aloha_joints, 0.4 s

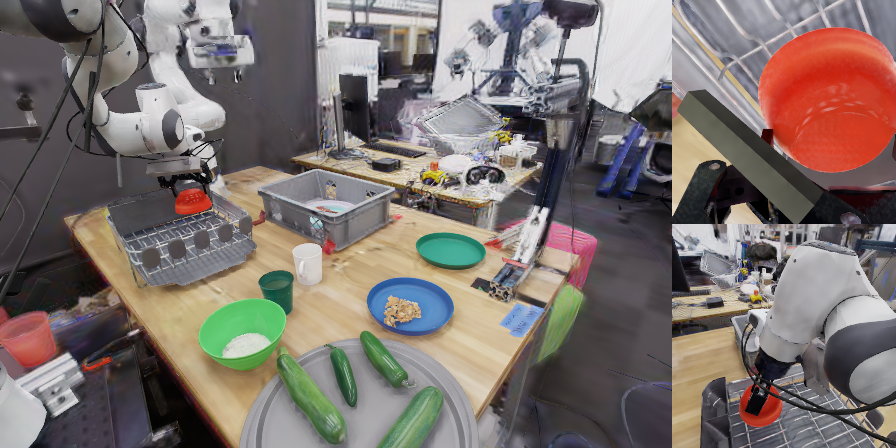R joints 29 36 23 -107 -21 159 -2, 438 571 150, 15 31 -94, -90 43 0, 86. Camera 235 -523 502, 51 75 -43, 81 -58 -5
[0.500, 0.621, 0.409, -1.873, -0.371, 2.783, -0.030, 0.98]

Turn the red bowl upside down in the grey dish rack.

[0.508, 0.663, 0.409, -1.826, -0.380, 2.787, -0.040, 0.53]
